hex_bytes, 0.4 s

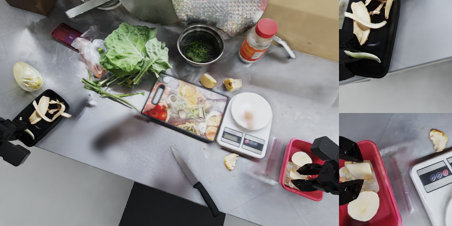R 434 721 -4, -20 98 -1, 64 14 76, 33. L -547 742 168, -12 95 29, -58 17 -80, 12. Camera 771, 0 95 30, 100 0 0

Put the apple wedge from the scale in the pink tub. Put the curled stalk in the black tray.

8008008008008008007A98047FD8008068127FBBBD
